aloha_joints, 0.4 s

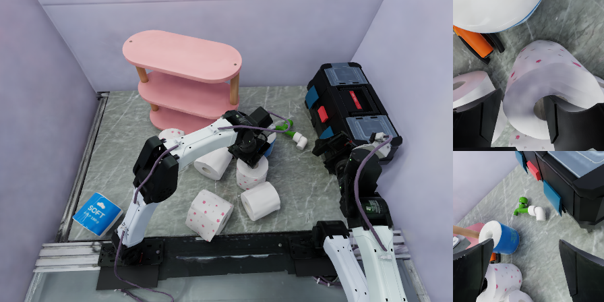R joints -1 25 34 -28 13 36, 239 -324 228, 92 -23 -30, -37 -78 -51, 87. L joints -54 125 111 -58 -3 -10, 286 -78 92, 25 -24 -94, -69 -72 0, 56. Camera -155 12 860, 53 -3 -85, -4 -100 1
[-0.950, 2.180, 1.933, -1.018, -0.060, -0.172, 0.64, -0.016, 0.434, 0.588, -0.494, 0.231, 0.633, 1.00]

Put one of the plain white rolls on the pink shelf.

[-0.946, 2.152, 1.965, -1.066, -0.051, -0.168, 0.00, -0.016, 0.434, 0.588, -0.493, 0.231, 0.633, 1.00]
